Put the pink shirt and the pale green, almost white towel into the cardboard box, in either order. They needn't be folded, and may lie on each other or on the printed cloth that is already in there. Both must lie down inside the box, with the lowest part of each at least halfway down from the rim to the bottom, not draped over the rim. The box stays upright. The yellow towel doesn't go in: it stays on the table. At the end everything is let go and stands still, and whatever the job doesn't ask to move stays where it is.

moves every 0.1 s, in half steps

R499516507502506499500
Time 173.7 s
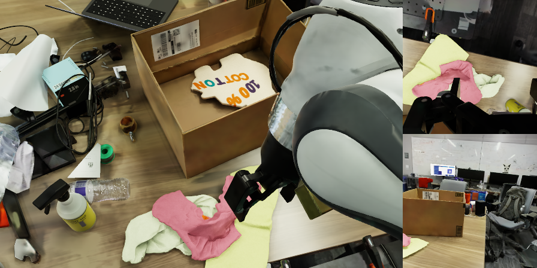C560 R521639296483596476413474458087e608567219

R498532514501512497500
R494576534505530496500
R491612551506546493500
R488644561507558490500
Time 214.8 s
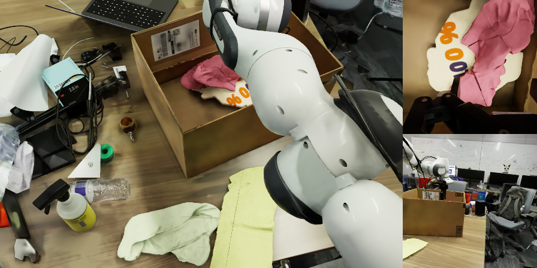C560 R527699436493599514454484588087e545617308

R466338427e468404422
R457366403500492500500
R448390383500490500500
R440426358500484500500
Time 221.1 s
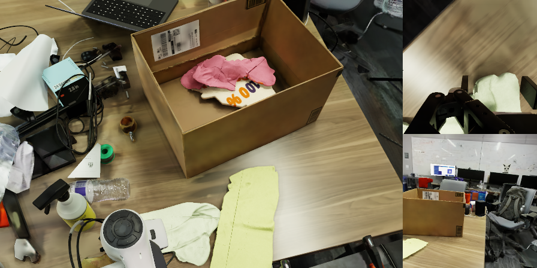C560 R450746303484598508414482547063e521617221

R495510509499498498460
R497508508499500498460
R500506504499500498460
R500504500499500498460
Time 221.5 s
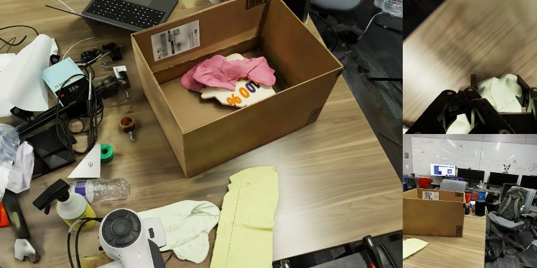C560 R449747304484598509413482547049e520619222

R504502498497500499460
R503502496
R505502496
R505502496
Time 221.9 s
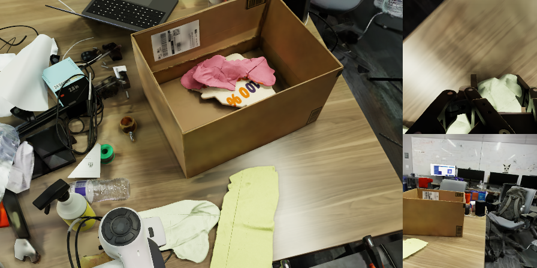C560 R449747304484598508413482547049e520619222

R505502496
R503502496
R503502496
R503502496
R503502496
R504502498
R504502498
R504502498
R504502498
R504502498
R504502498
R504502498
R504502498
R504502498
R505486497
R509470496
R515434493
R521400493
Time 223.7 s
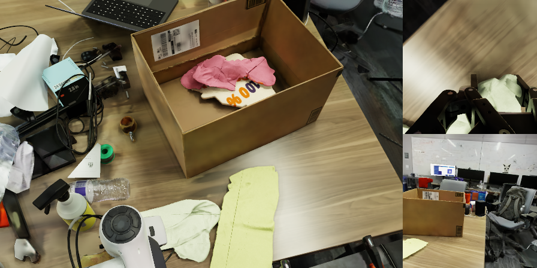C560 R450745304485599507413484547048e521617221

R530360497
R537332498
R550316503e577374471
R560312505e586372476
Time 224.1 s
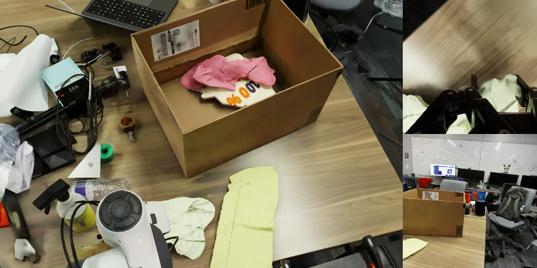C560 R454724306485598509412483544048e527607216

R567314506498506501490
R571320506498506501490
R571326505498506501490
R571330505496506500490
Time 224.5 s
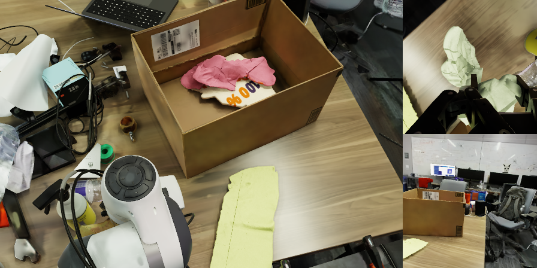C560 R462698309485598509412482544048e539593213

R564346505496508500490
R559364508496508500490
R547400507497508499490
R537430505499508498490
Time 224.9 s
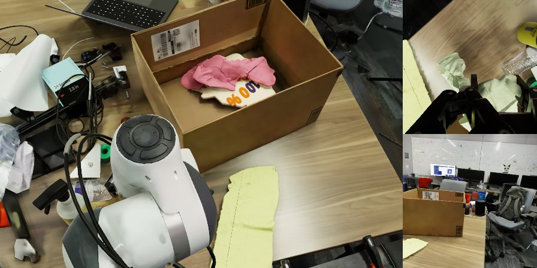C560 R468678310484598507412482544048e548585211

R528464503501508497490
R521482503501508497490
R518492505501508497490
R517494508501508497490
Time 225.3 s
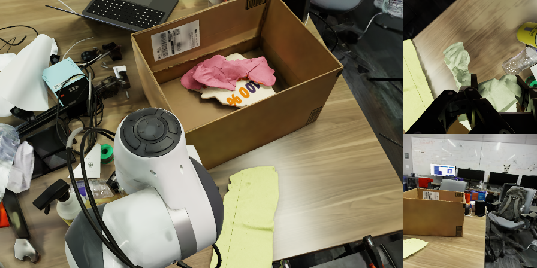C560 R469675309483598507412482544048e550583211

R515492508501508497490
R513492509501508497490
R510492507502506499490
R504494503
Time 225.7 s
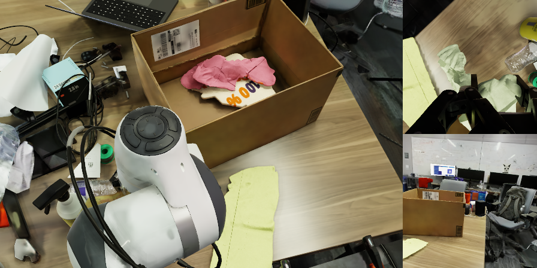C560 R471674310485599508413483546048e551583211

hold
hold
R497500504
R497500504
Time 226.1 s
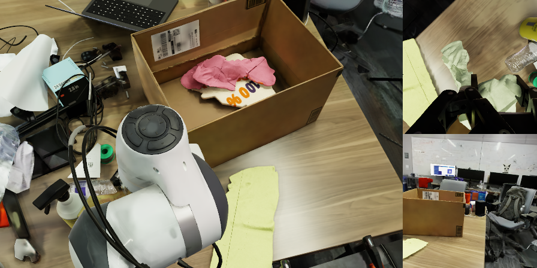C560 R471674310485599508413483547048e552582212

hold
hold
hold
hold
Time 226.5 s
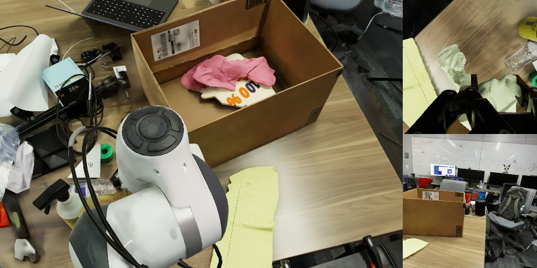C560 R471674310485598508413482547048e552582212

hold
hold
hold
hold
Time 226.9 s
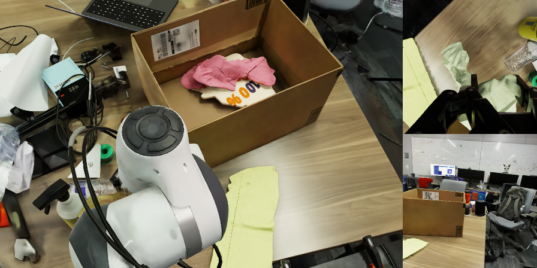C560 R471674310485598508413482547048e552582212

hold
hold
hold
hold
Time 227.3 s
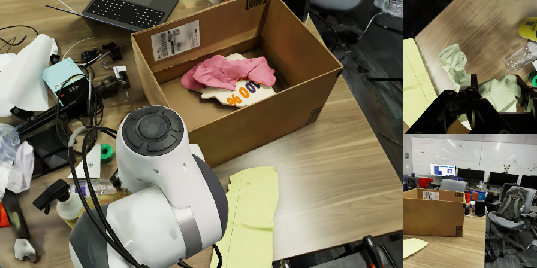C560 R471674310485598508413482547048e552582212

hold
hold
hold
hold
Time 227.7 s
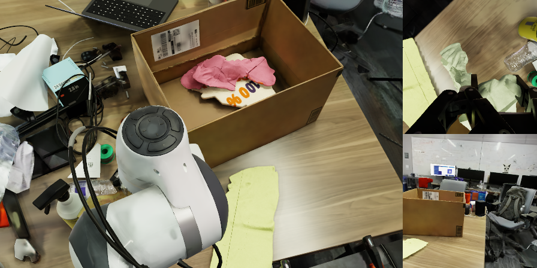C560 R471674310485598508413483547048e552582212

hold
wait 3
R502484504502498499490
R504466505501494497490
R509418509505486496490
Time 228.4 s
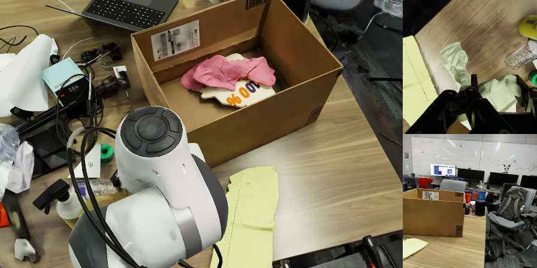C560 R472673311486598510413483546048e553582211

R511372510506478493490
R511336506505472491490
R515320504504468489490
R519318513504466489490
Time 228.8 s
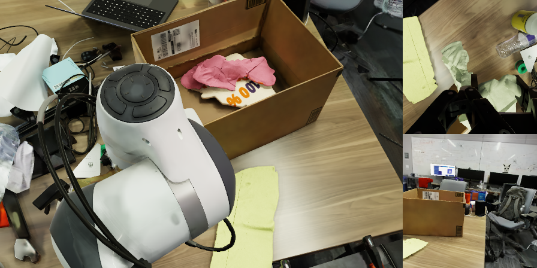C560 R474653315489598515408484536048e556580210

R524322524505464487490
R500500500500500500490
R500500500500500500490
R493510494
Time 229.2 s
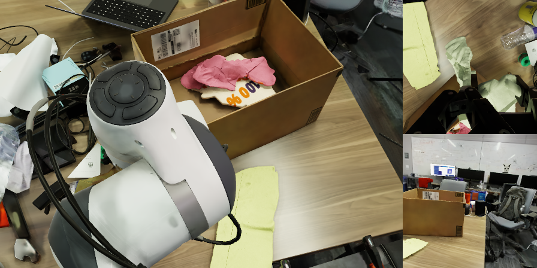C560 R476652316493598519406487533048e556580210

R492500497
R494500496
R494500496
R494500496
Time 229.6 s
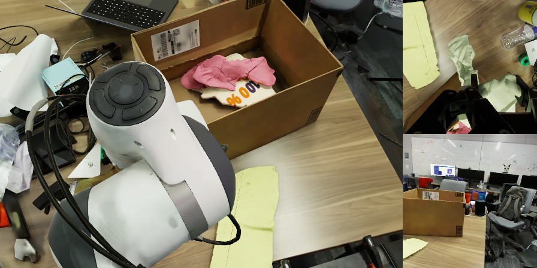C560 R476652316493598519406487533048e556580210

R494500496
R494500496
R494500496
R496500497
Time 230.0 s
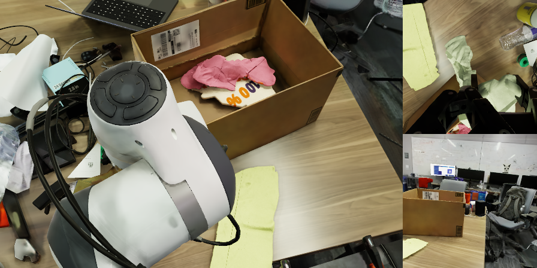C560 R475652316492598518407486533048e556580210

hold
hold
hold
hold
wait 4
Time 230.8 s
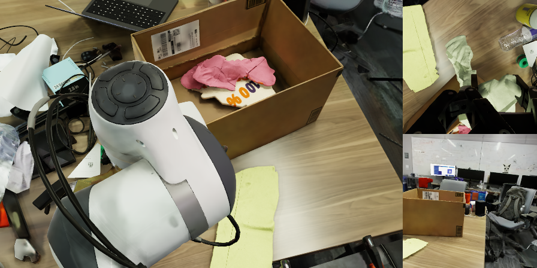C560 R475652315492598518407486533048e556580210

R514500507500498500523
R526502514500494500523
R566508533499488498523
R600512548501480497515
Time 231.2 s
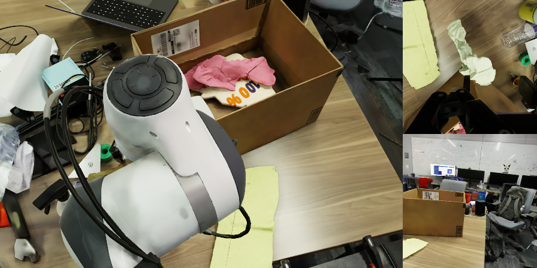C560 R480652319492598518406486532067e557579210

R634518561501474497506
R652524566500470496500
R661530566500466496500
R661532566499466494500
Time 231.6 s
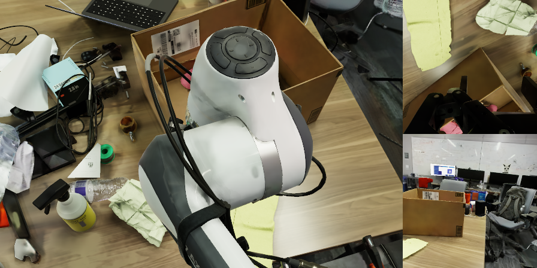C560 R502654331490598518403486520070e561577211

R659524567499464494500e548458537
R657514566501462493500e550456545
R637470562500456491500
R617434558502450490500
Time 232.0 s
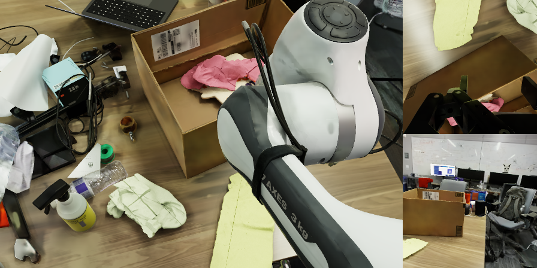C560 R526653342489598518401488504070e566572215

R577386548504446489500
R543354535503446488500
R502342547503446488500
R476344566503448488500
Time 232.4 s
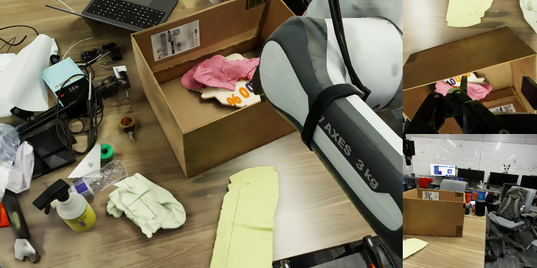C560 R534633350488597521402493479070e571569220

R451386602500460491500
R436426633498470492500
R425466656496478495500
R414488670495482498500
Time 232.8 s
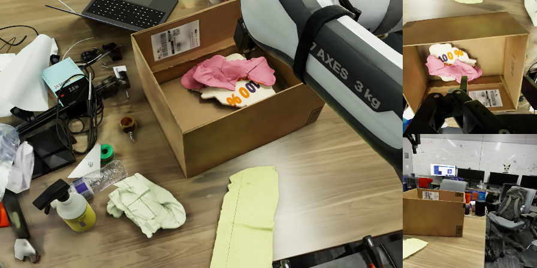C560 R525622366490597523406499465070e575564238

R405500679498488501500
R396504681500488504500
R396526674501490511500
R399550671500490513500
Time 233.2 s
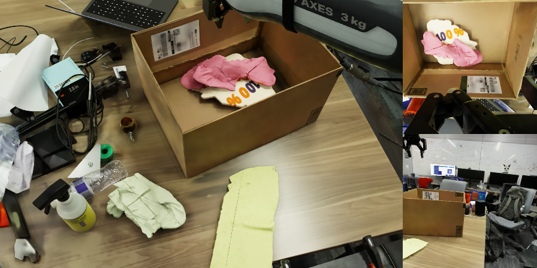C560 R513624389492596525409503458070e585565271

R412596647494494511500e522598717
R423630624491498509500e490604681
R440658590490502502500
R457666564493502499500
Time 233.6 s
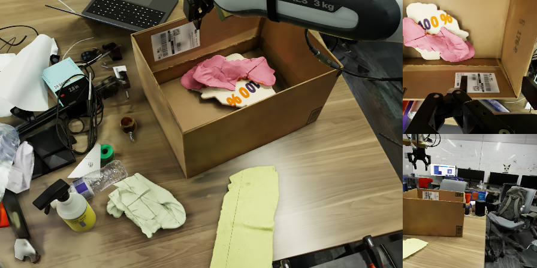C560 R503645404487597520410497456070e587577296

R471668547
R482668537498502496500
R489672529499504494500
R491676524498502492500
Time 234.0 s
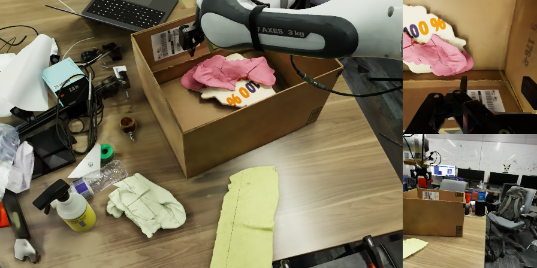C560 R500671408487598516410495456070e586586307

R491678519498502492500
R490676520499502494500e462572551
R490672520499502494500e458574546
R492668521501502493500
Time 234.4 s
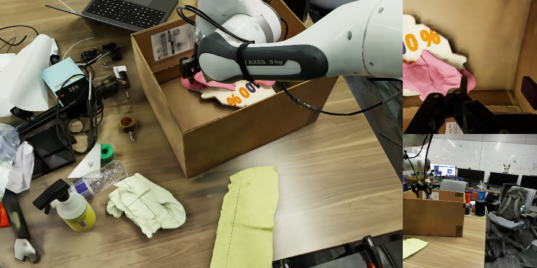C560 R499698409488598513410495456070e582597315

R490644522501502493500
R490622527504502494500
R489606529504502494500
R490598531504502494500
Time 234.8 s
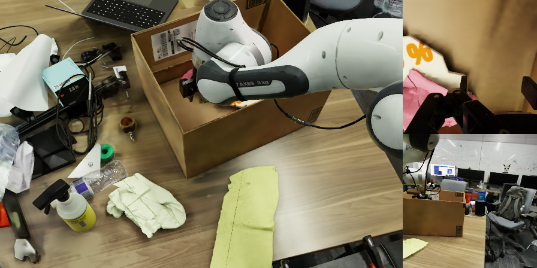C560 R498717409489599511410495457070e579606319

R491578528504500494500
R493562528504500494500
R494538525505500496500
R496520524506500495500
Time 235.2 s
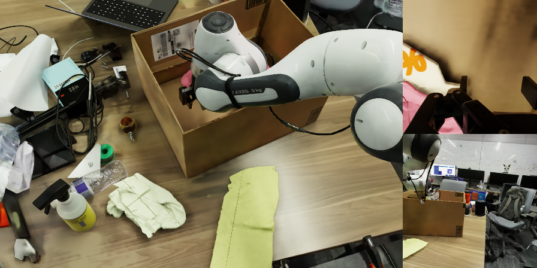C560 R497726410489599510410494457070e577612322

R497510521506500495500
R499506521506500495500
R499506518506500495500
R500506515506500493500
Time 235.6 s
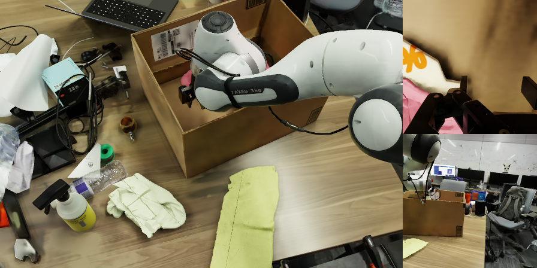C560 R497726411490599511410495457070e576613322

R500508513504500494500
R499506507
R502504504
R504502500
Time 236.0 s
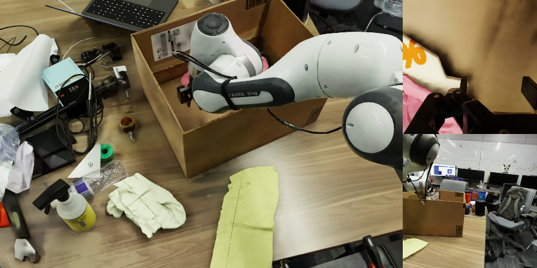C560 R496727413491599513410498456070e575615322

R506498499
R505498497
R505498496
R502498495
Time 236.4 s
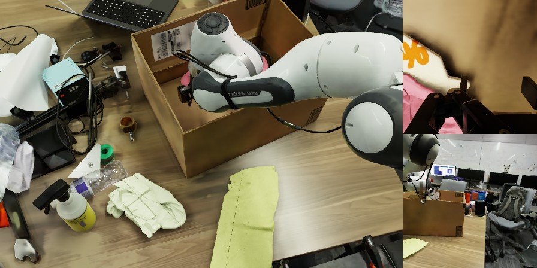C560 R497727413492599513410498457070e575615322

R500498496
R500498496
R500498496
R498498496
R498496496
R499496498
R499498498
R501498497
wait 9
R502482495
R503466492501502502500
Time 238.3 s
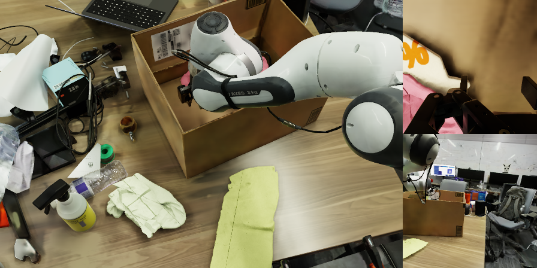C560 R497726413492599513410498457070e575614322

R505424487
R508388479503504501500
R512354470503506501508
R515336462503508501508
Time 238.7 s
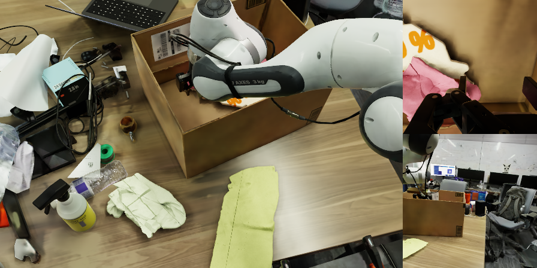C560 R496710413491598515409498458076e578605319

R517330457503508501509
R518332454501508502500
R513342437501508502507
R506350422501508502500e510390403
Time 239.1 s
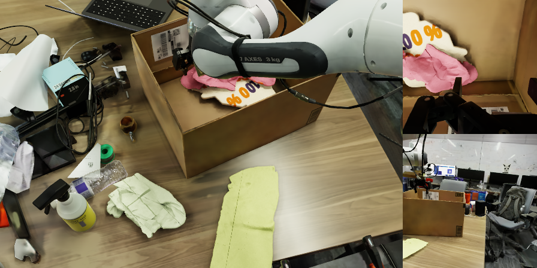C560 R497684408490598518408498462085e581590309

R490380392499516503500e500394392
R478402367497524504500
R466438346497530504500
R460466333496532502500
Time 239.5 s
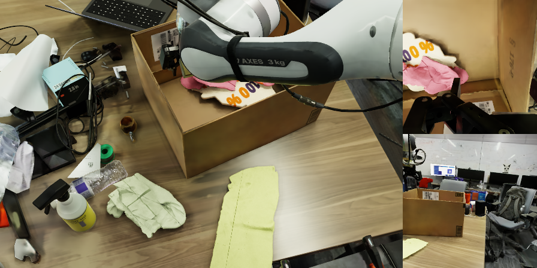C560 R492668390491598517404496472087e580577295

R456488331497532504500
R454496334498532505500
R450496340499532507500
R448494346500532509500
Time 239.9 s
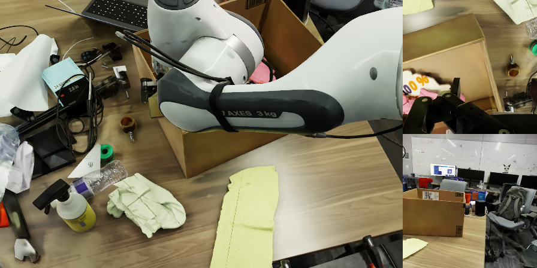C560 R484668364494599515401496487087e578570282

R443502350498532510500
R440510352499532512500
R432538364499532512500
R428562375500530513500
